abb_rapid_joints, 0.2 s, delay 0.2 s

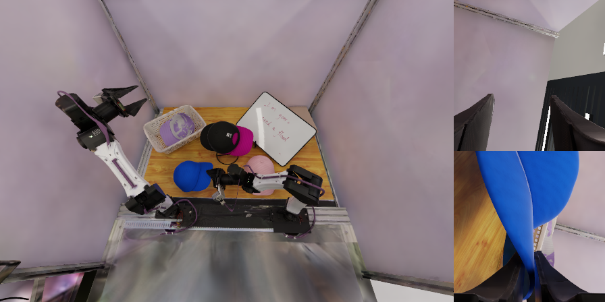R joints 66 93 39 34 -17 -97, 177 121 133, 10 94 -34, 2 34 94, 7. L joints 42 78 106 -30 75 -107, 293 333 553, 83 -56 -1, 18 26 95, 45. Camera -175 4 953, 51 3 -86, 2 -100 -2
T_ROB_R: MoveAbsJ [65.7,93.4,38.9,34.1,-17.2,-96.8], vmax, fine, tool0;
T_ROB_R: g_MoveTo 6.6;
T_ROB_L: MoveAbsJ [41.5,77.8,106.3,-29.9,75.3,-107.1], vmax, fine, tool0;
T_ROB_L: g_MoveTo 44.6;

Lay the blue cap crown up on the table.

T_ROB_R: MoveAbsJ [64.8,97.4,30.6,43.8,-17.9,-97.9], vmax, fine, tool0;
T_ROB_R: g_MoveTo 23.9;
T_ROB_L: g_MoveTo 45.2;
